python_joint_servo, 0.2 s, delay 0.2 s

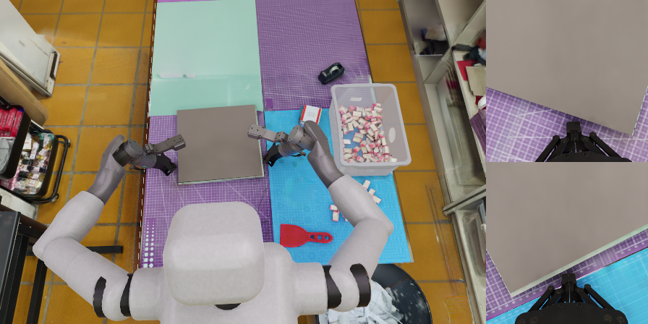R joints 38 32 -47 -77 -4 44 60, 481 -123 13, 16 40 -90, 93 -37 0, 0. L joints -41 50 55 -83 -17 40 -51, 463 214 11, 19 -40 -90, -90 -44 0, 0. Camera -47 -38 1233, 39 0 -92, -4 -100 -2
right.servo_j([0.657, 0.558, -0.813, -1.349, -0.074, 0.760, 1.040])
right.gripper.move(0.000)
left.servo_j([-0.709, 0.867, 0.968, -1.457, -0.292, 0.698, -0.892])
left.gripper.move(0.000)

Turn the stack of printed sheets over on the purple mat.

right.servo_j([0.658, 0.549, -0.816, -1.349, -0.079, 0.769, 1.036])
left.servo_j([-0.708, 0.862, 0.969, -1.461, -0.290, 0.704, -0.886])
